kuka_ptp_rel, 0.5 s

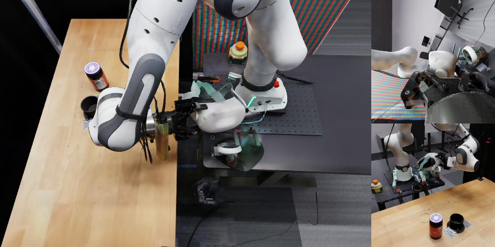R joints 22 29 12 -112 15 63 82, 202 232 226, -93 -31 -17, 3 41 -91, 81. Camera 237 600 904, 3 -45 -89, -100 -6 -1

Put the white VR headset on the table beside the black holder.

PTP_REL {A1 3.79, A2 5.96, A3 1.51, A4 12.71, A5 -14.51, A6 -5.62, A7 -3.08}
GRIP(40.6)
